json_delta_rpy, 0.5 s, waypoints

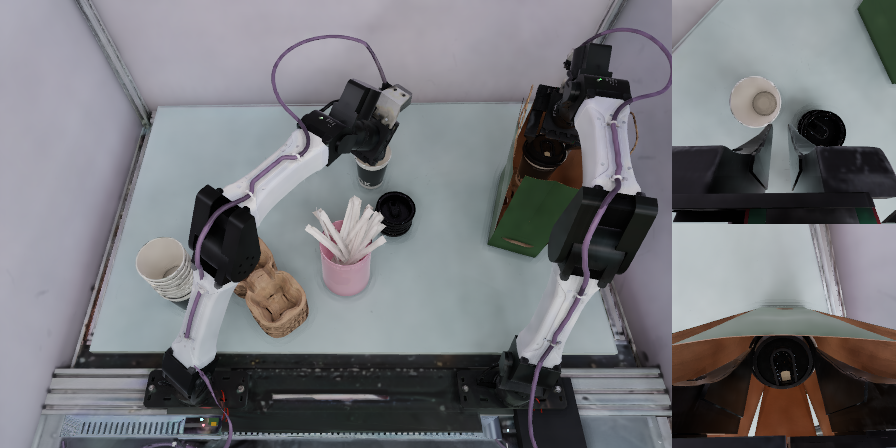R 473 -421 204, 53 -18 -83, -31 -95 1, 70. L 462 -61 184, 54 -51 -67, -70 -72 -1, 18. Camera -171 7 957, 50 3 -86, 1 -100 -3

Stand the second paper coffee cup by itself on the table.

{"right": {"position": {"x": -0.6, "y": -0.2, "z": -3.9}, "rotation": {"roll": 0.1, "pitch": 0.8, "yaw": 0.1}, "grip": 0.81}, "left": {"position": {"x": 4.2, "y": -4.1, "z": -26.7}, "rotation": {"roll": 0.2, "pitch": 1.6, "yaw": -0.8}, "grip": 0.21}}
